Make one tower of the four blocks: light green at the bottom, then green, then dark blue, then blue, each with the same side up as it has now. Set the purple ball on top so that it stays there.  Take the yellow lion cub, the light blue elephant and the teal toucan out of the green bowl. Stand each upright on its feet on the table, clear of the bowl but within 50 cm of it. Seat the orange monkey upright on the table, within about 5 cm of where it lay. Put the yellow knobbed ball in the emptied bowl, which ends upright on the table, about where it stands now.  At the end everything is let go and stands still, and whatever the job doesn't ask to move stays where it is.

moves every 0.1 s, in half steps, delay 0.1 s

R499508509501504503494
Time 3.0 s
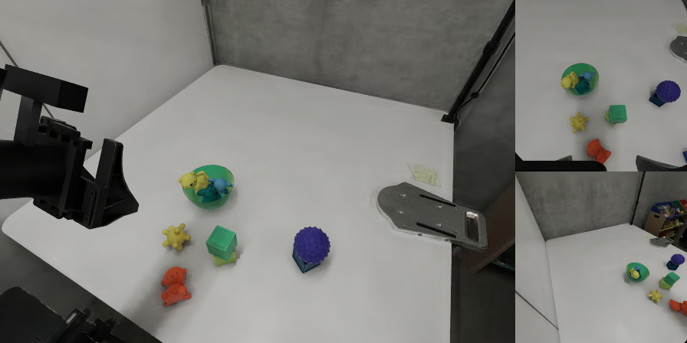C546 R447578310535568564588499453073

R498516521501508506494
R494532537500512510500
R492552548498516513500
R493568553494520515500
R493574553494522515500
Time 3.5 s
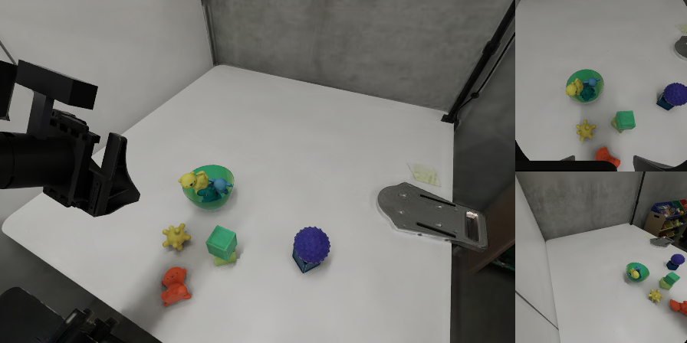C546 R445580317535566566586504450067

R494578552493522514500
R492578550494522515500
R492578550494524515500
R491576552494524515500
R492574555494524515500
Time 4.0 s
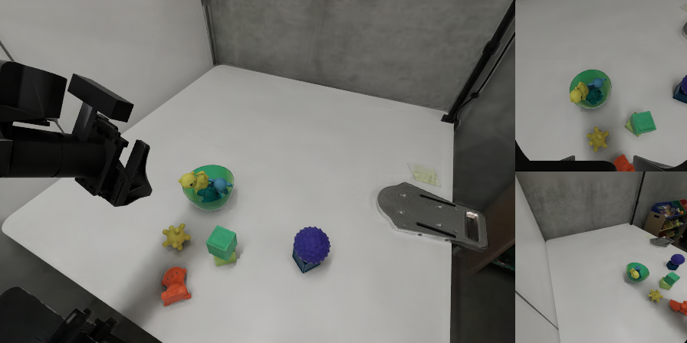C546 R443591329536569562579512440067

R492566558495524514500
R493562560498522513500
R493562560499522512500
R493566560498522513500
R491568559497522512500
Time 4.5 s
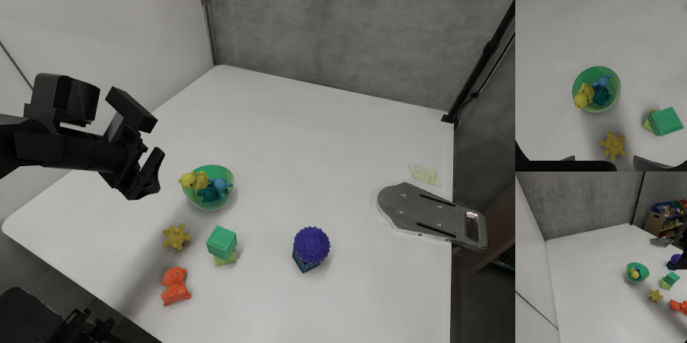C546 R441602342537573558570519431067

R491568559498522513500
R491568559498522513500
R492568558498522513500
R491570559498522513500
R491572557497522512500
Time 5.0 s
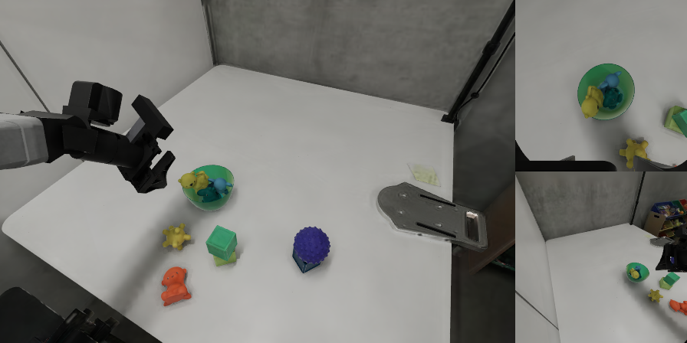C546 R439613355537576554559525424067

R491574557497522512500
R493576553497522512500
R494576544495520511500
R495566528494516508500
R499560519494510506500
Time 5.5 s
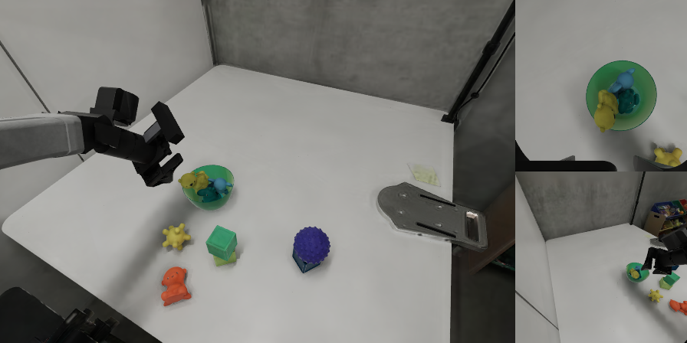C546 R438622368537577551548531418067

R502556516493508503500
R503556514492506502500
R503556509492504502500
R502554504492502502500
R503550499490502500500
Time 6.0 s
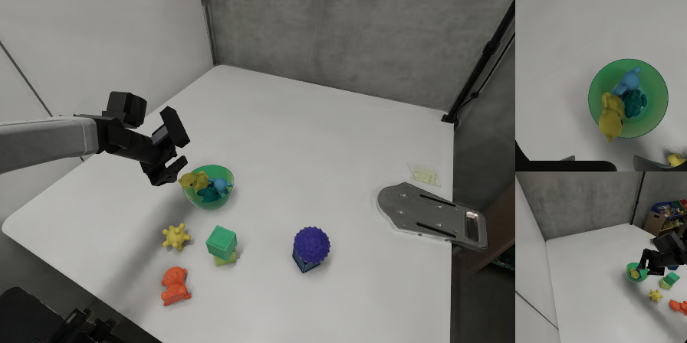C546 R439627373538578550544533416067

R504548501493502500500
R506548502493502500500
R507550500491502499500
R507548497491502499500
R506544494491502499500
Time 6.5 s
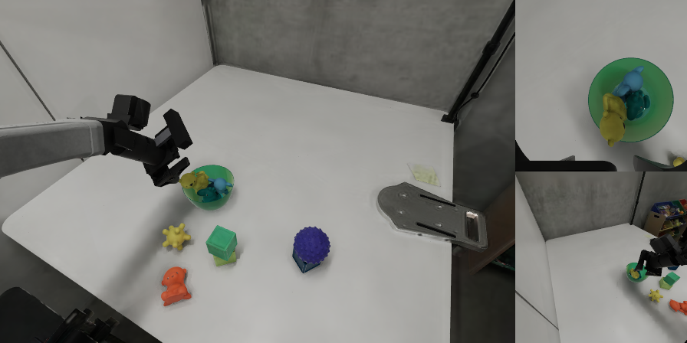C546 R439630375538578550544533416067

R506538492493502500500
R506536492493502500500
R506536492493502500500
R503536492493500500500
R503532492493500500500
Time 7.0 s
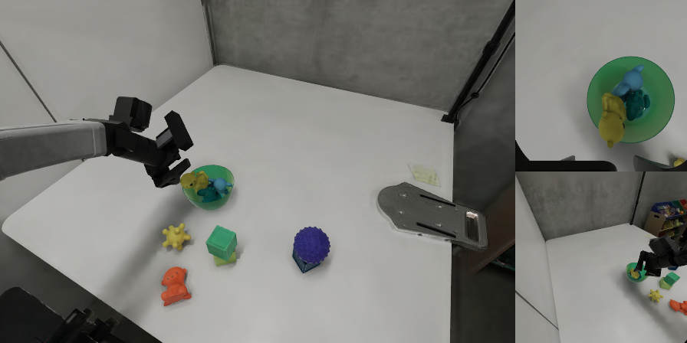C546 R439632375537578549544532416067

R502520494
R502508497
hold
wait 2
R507506504499502497500
R515514510
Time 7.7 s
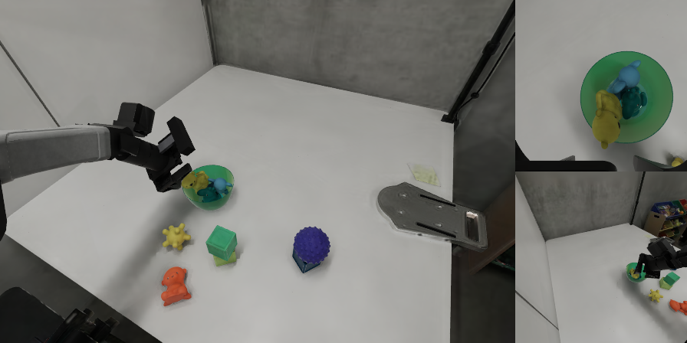C546 R439635374538580547543530415067

R525530517501504496500
R531542521501504496500
R534546521
R536544517
R532534517
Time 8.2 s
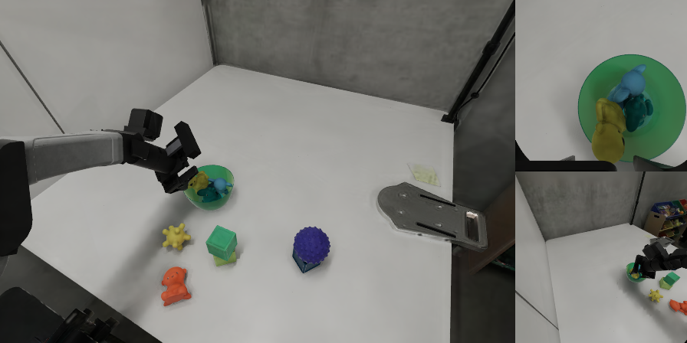C546 R443642378540579547542530414067

R528524516
R520516513
R515512510
R511508505500500500493
R511506502500500500493
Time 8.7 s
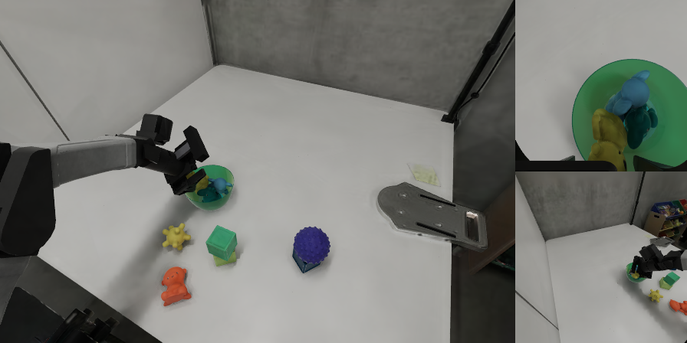C546 R446647381541578547542529414065

R510502500500500500487
R510502500500500500487
R508502498500500500493
R508502498500500500487
R507504500500498500487
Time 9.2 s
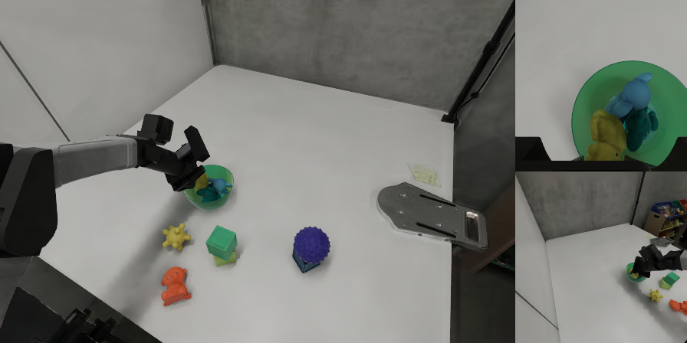C546 R446647381541578547542530414042

R506504499500498500487
R503504499500498500487
R499504497499498502493
R497504498499500502487
R497504498499500502493
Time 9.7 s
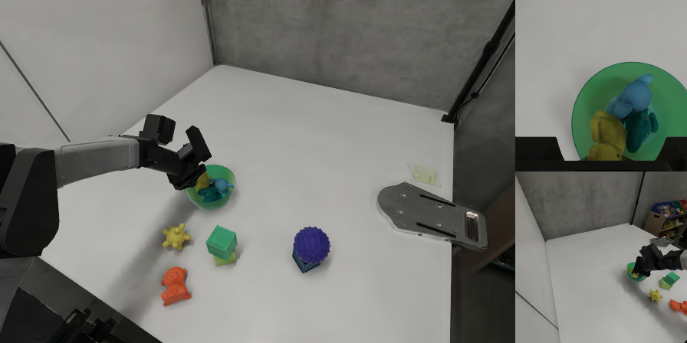C546 R447647381541578547542530414033

R497502498499500502493
R492460509506500499493
R487418520511498498490
R480396523511498498490
R472374527514498497490
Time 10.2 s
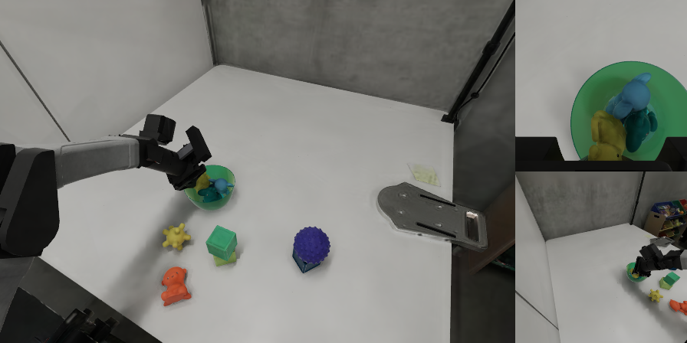C546 R447647380541580545542528413033

R466352532520500499490
R468364534523500498490
R459356535524502500490
R442388521529506510490
R424414512536510517490
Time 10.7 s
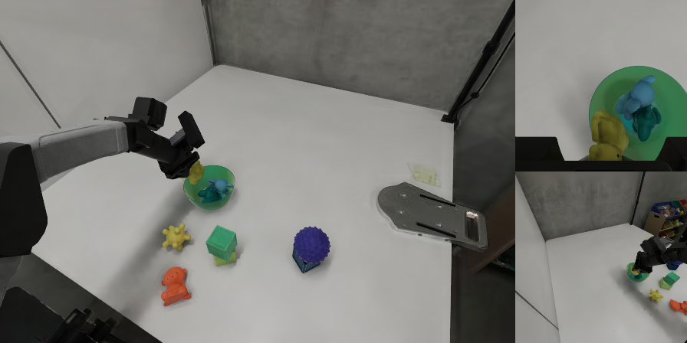C546 R444636382540578548542531414033

R408448496529512529490
R400484480515512539490
R407512480502510540490
R415522479493510539490
R425526483485510533490
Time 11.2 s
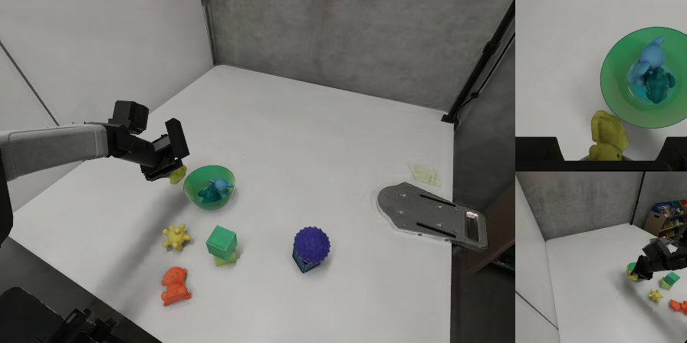C546 R431635380530580551529543415033

R426542484480508530490
R425546493479508527490
R424544492478508526490
R435526500485508522490
R448516509494508515490
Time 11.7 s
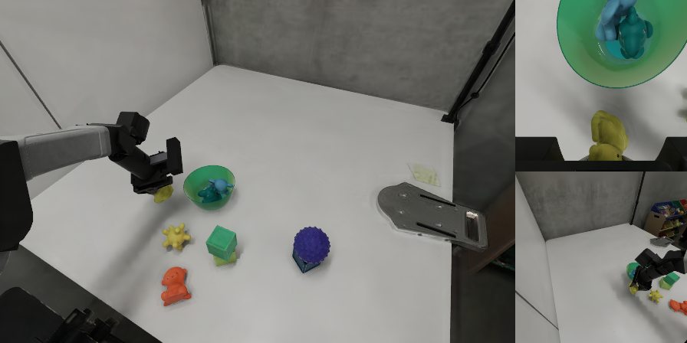C546 R420646374518593532518529406033

R462512510499506512490
R467514506499504509490
R469518503497502508490
R470514501497502505490
R472508503
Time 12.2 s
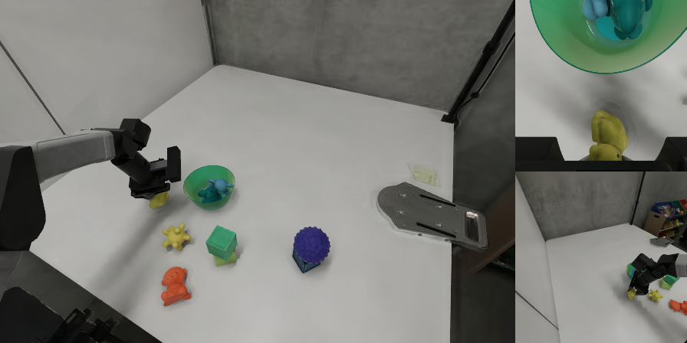C546 R416652374513595527513526404033

R474504506
R477504509
R480508508
R480508508
R480502508
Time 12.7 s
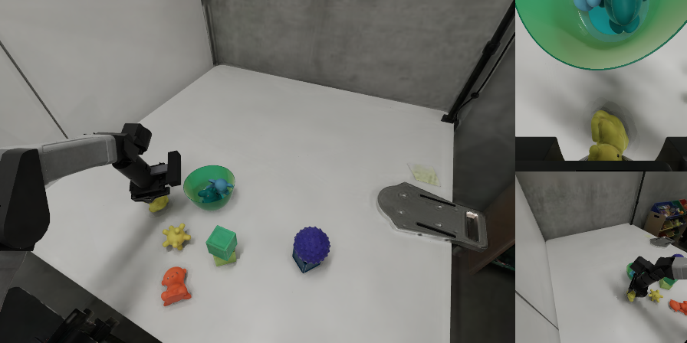C546 R416655374513596526513525404033

R479496505
R479494505
R479494505
R479494505
R482496505
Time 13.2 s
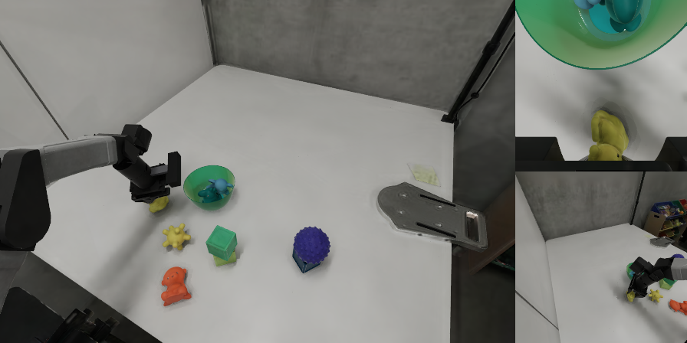C546 R415656374513595527513525404033

R488496504
R496496502
R502496501
R504496501
R504496501
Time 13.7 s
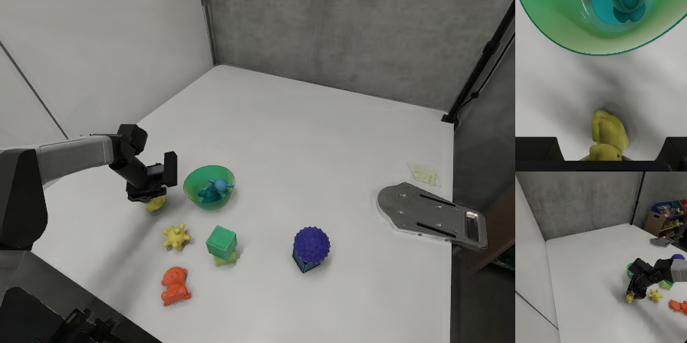C546 R413655375512595527513526404033

R503498499
R503496499
R503498499
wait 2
R498502499505498503490
R496506499509498508490
R494510491506498509490
R497500491503498507490
R498502489
R498502489
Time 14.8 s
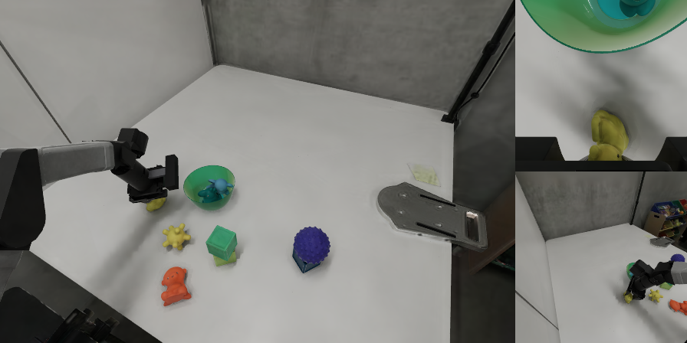C546 R412657376510594533512531406033

R498502489
R498502489
R498502489
R498502489
R500502490
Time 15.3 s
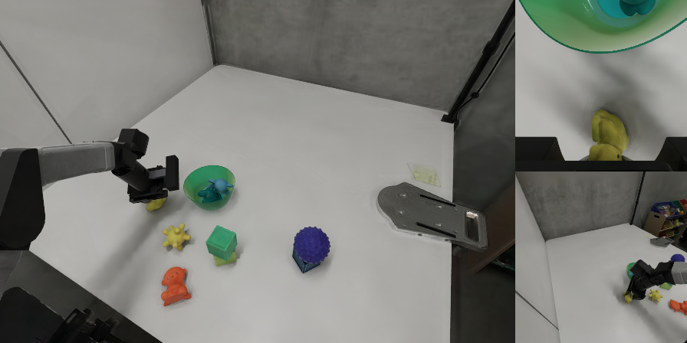C546 R412657376509594533512532406033

R498502492
R500502493
R500500493
R499500494
R501500498
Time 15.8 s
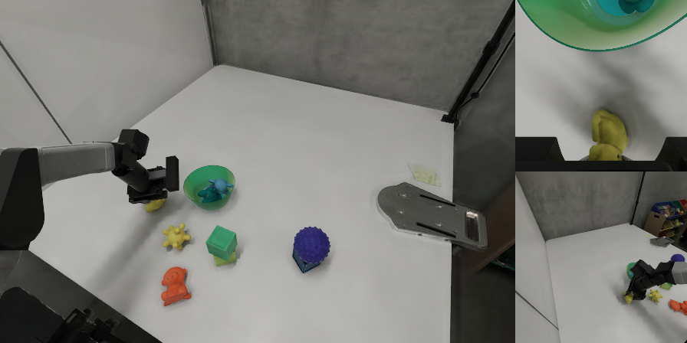C546 R412657375508594533512532406033

hold
hold
R503500499498500499525
R503500499498500499525
R504498505501500498518
R504496515507500497500
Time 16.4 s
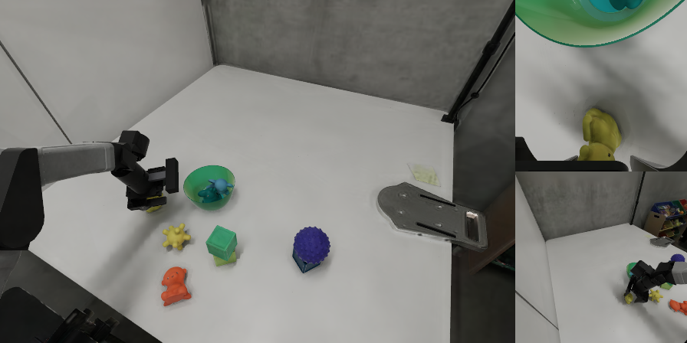C546 R411658373507595530513528405059

R504496515
R503496509
R501498506
R502498504
R501498503
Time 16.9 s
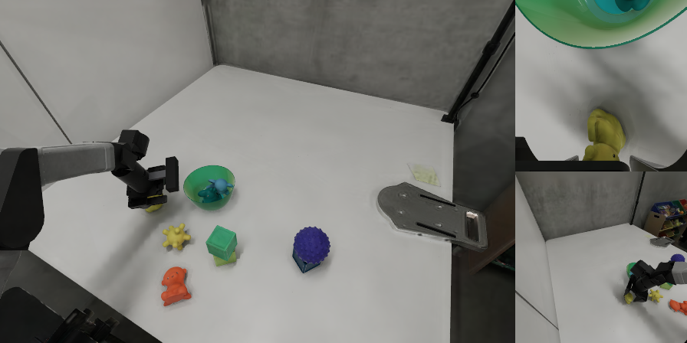C546 R411657374507595532513531406058

hold
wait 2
R499488494500502500513
R498476489497502501513
R502456482498504499491
R507432483502506497487
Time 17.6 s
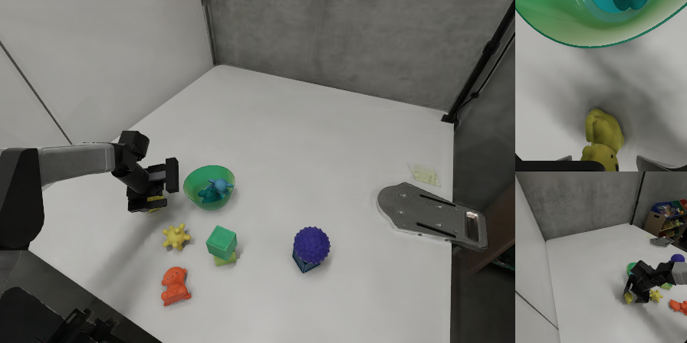C546 R411658373507595530513529405067

R534418492506512487495
R562418498508518481500
R585434499506522477495
R600452495504526476500
R602462496502528475500
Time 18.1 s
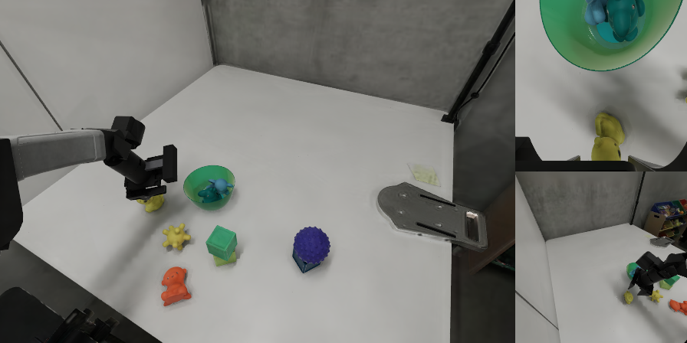C546 R419646372517593533510532406055

R599462500504526473500
R596454507506526473500
R597446517511526473500
R601442522514526473500
R602448521511526473500
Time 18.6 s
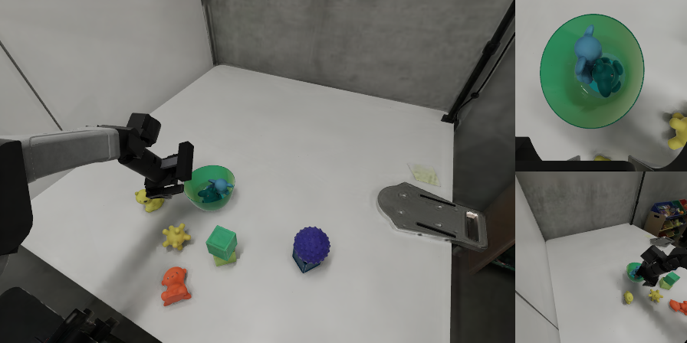C546 R436643372535589530501531405055

R599458518511526473500
R590470517508524477500
R568492510503520481500
R557512509500514486500
R544532506498510492500
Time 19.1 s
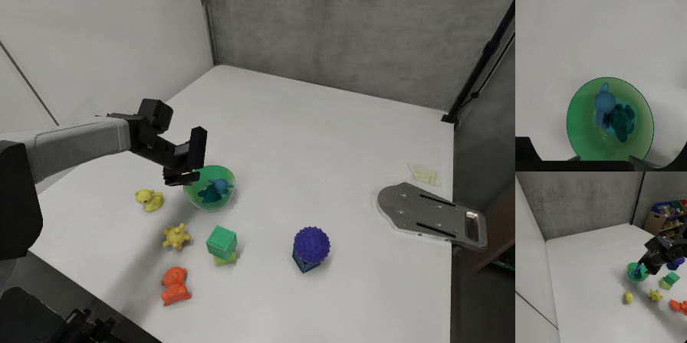C546 R453634375551581530495538408055

R539540502496508495500
R535538502496508495500
R528528505498506496500
R523524506
R520524509
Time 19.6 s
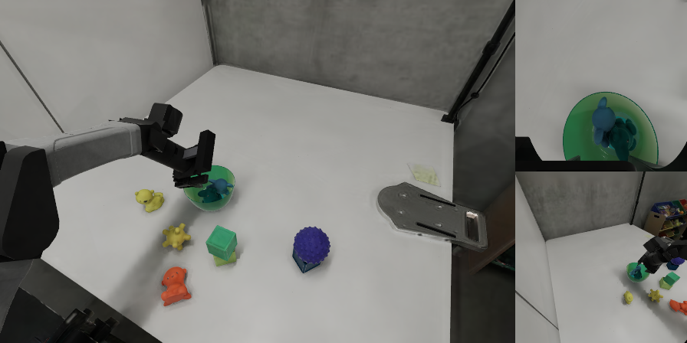C546 R458638376554579528492538408055

R520530506
R521534505
R518532502
R513528502
R511520502
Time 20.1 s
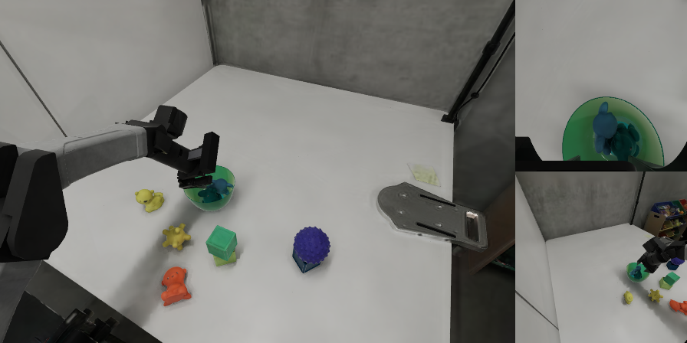C546 R460640377555579528491538408055

R508518503
R508518503
R508518503
R507518500
R507512497
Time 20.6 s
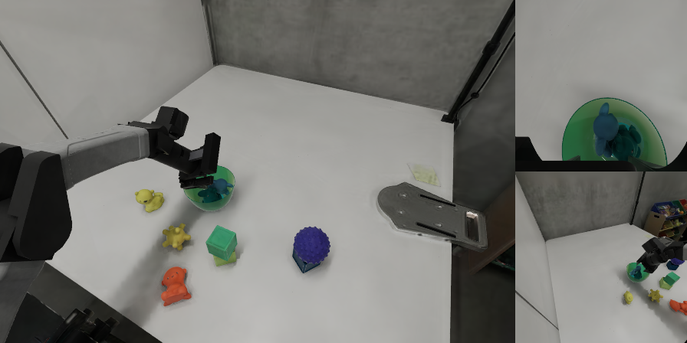C546 R461642378555579528492538408055

R504504498
hold
R501496503
hold
hold
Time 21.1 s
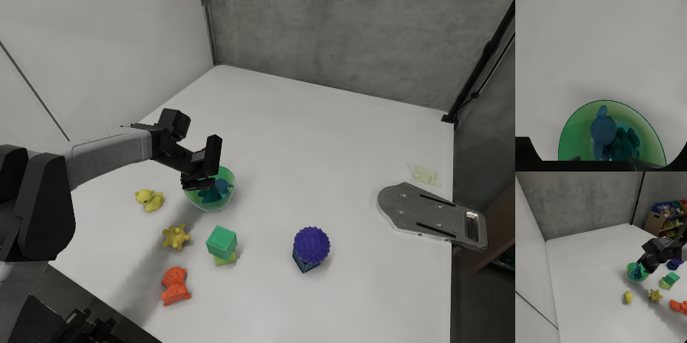C546 R461642378555579527491538408055

R497504498
R498504496
R498504496
R498504496
R498504496
R504512498498500503500
R513520499497500505500
R524532504
R529536510
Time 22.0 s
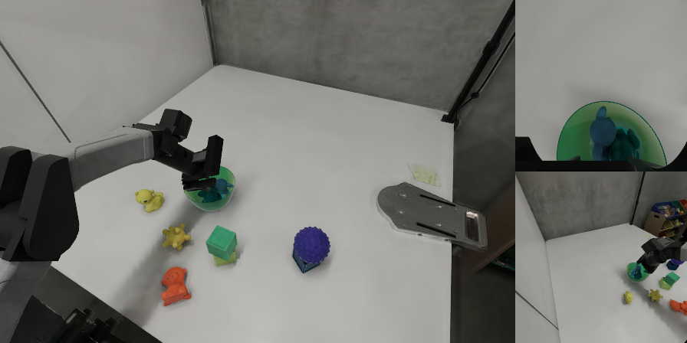C546 R463644377555579526491536407055

R520526509
R514520512504496505500
R510514517504496505500
R510510521505496503500
R506506516505496503500
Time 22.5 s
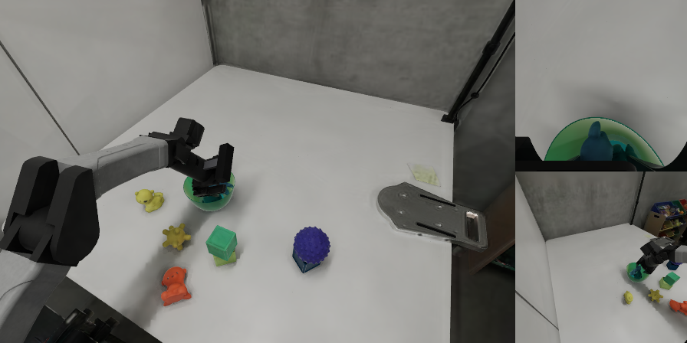C546 R467651378555580525490535407055

R505508511
R505508511
R508510513
R507508512
R505508511
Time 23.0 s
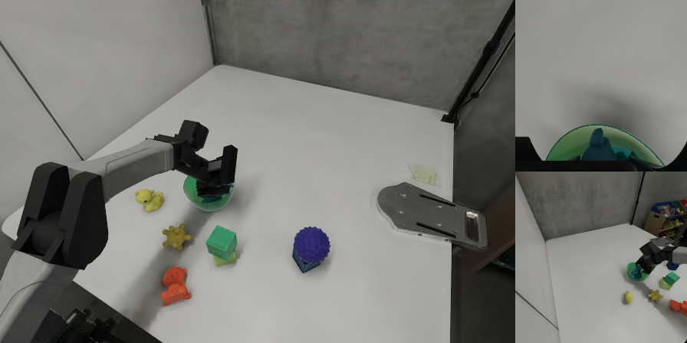C546 R469653379555580525491536407055

R504506508
R502502508
R500500507
R500498507
R498496506
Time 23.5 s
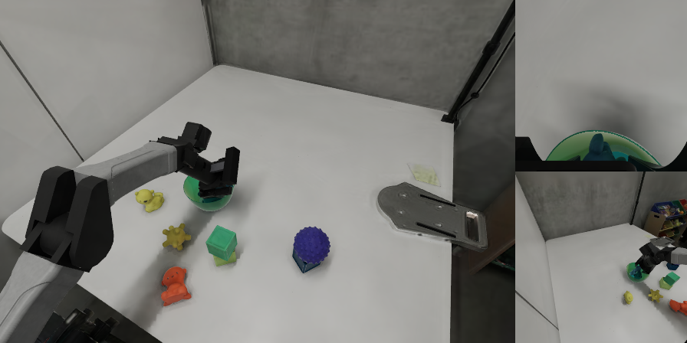C546 R470655380554580525491536407055

R498498506
R499498504
R498498503
hold
hold
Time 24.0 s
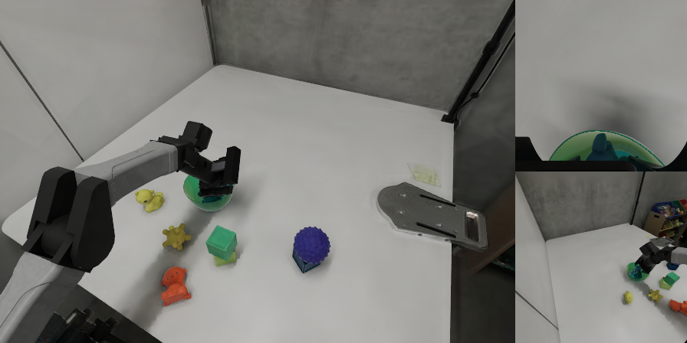C546 R470655381553580527491537407055

hold
hold
R500500500500500500493
R500500500500502500493
R500500500500502500487
R500500500500500500487
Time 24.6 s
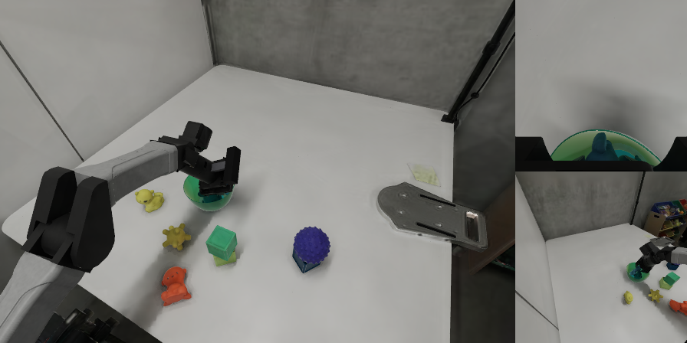C546 R470655380553581527491537407044

R502500501501500498487
R500500500500500500487
R500502500500502500487
R500500500500500500487
R500500500500500500487
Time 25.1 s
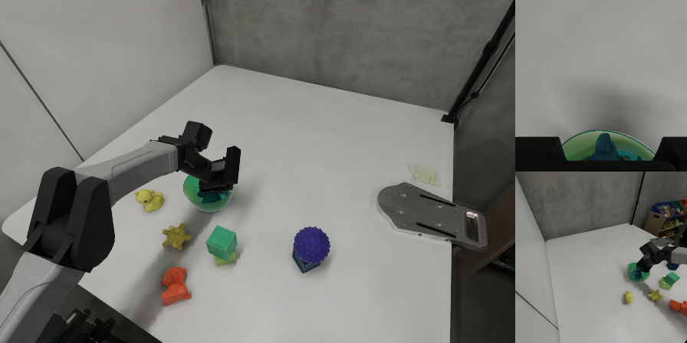C546 R470655381553581527491537407030

R500502500500500500493
R500502500500500500493
R506458509507502497493
R509416518512502496490
R509394518512502496490
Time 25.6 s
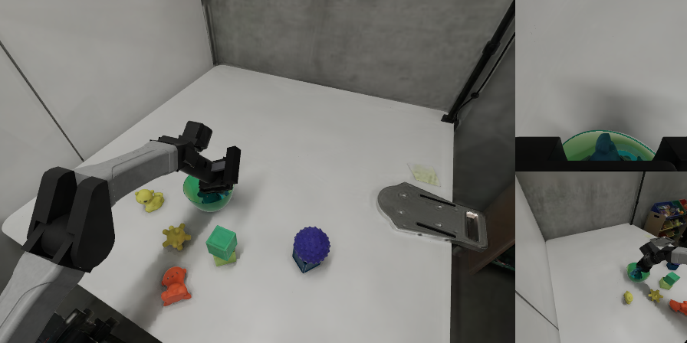C546 R470654380553581527491536407030

R509374518513500495490
R506364523521496487490
R500358522527492482490
R484360520530486474490
R469372518529480469490
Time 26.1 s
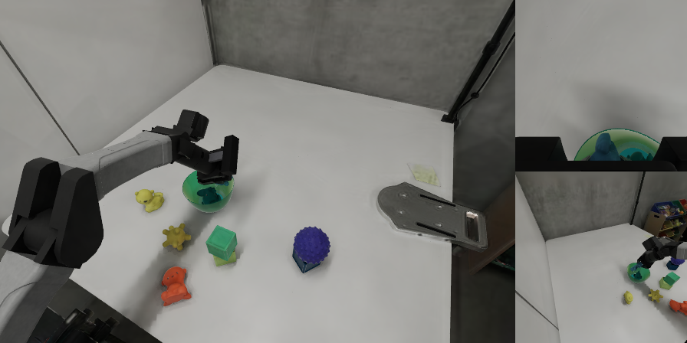C546 R471643383556576534494544411030

R452396514523478462490
R435416514519476462490
R425434514514478458490
R427438516512480457490
R432446515507480454490
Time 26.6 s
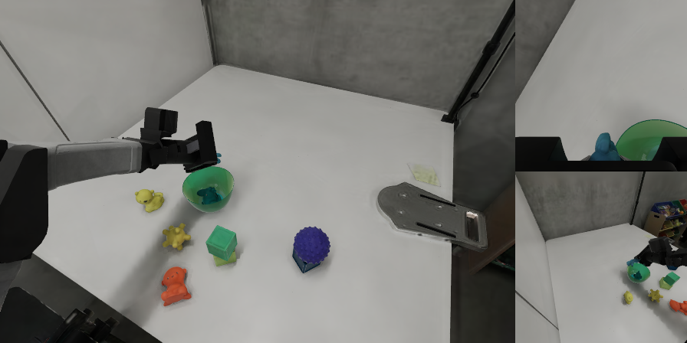C546 R462630389564552556518561423030

R437452515504482452490
R438470513492482451490
R439490512482482452490
R438518509470482455490
R439550507459482458490
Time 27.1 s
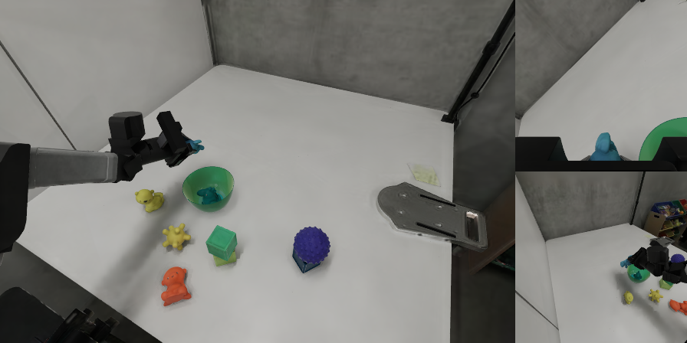C546 R449625396567531568545556430030

R443558512454482461490
R443540520456480465490
R447516529461478469490
R448506535465478474490
R452516532465478476490
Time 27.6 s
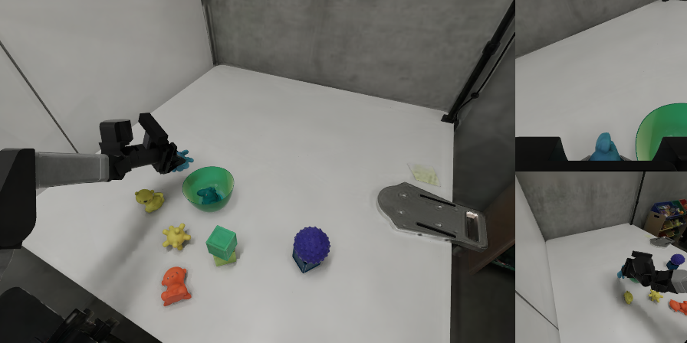C546 R438638398563539567564523427030

R457528524466478479490
R468524515474482485490
R476524510483486489490
R479518513491488492490
R479516513494490494490
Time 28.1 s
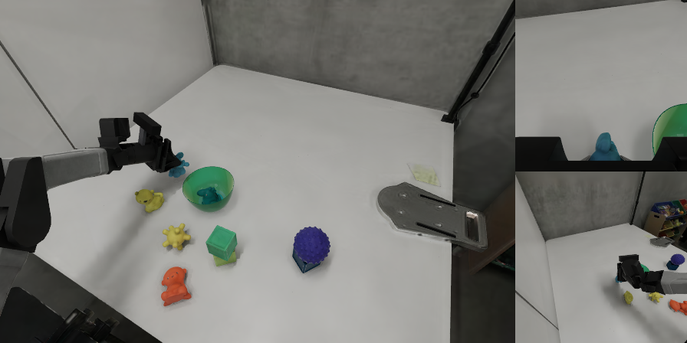C546 R433645401560546565572503431030

R477516509493492496490
R476510508495492497490
R477506509498492499490
R479504510501494498490
R482506509
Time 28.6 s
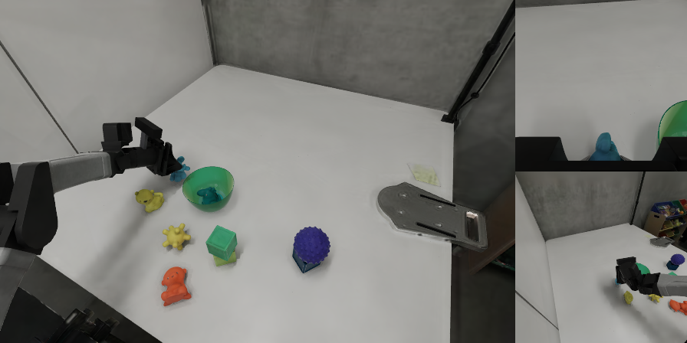C546 R433650401560547565574499433030

R482508509
R482506509
R482498509
R482490512
R482486512
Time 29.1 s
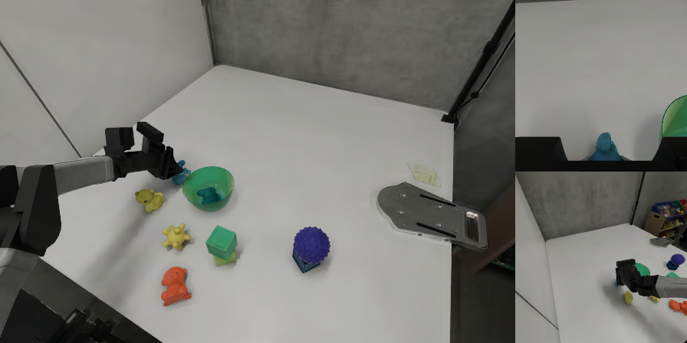C546 R433653401560548564574498433030

R482484512
R482488509
R484488509
R490490508
R497492505
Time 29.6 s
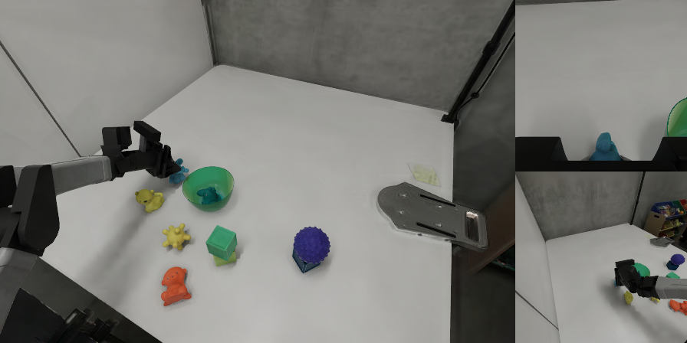C546 R431652402559547566575499434030

R502496501
hold
hold
R501502498498496503490
R498504499494492506490
R497508498494490506490
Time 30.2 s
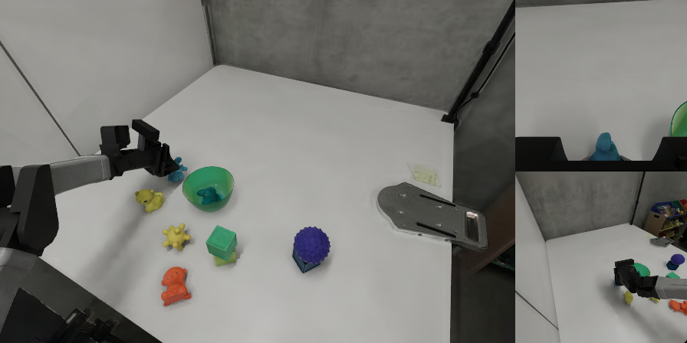C546 R430652403558547567576499435030

R494506498494488506490
R498504499497492505490
R505506496498496503490
R509504494
R512504493
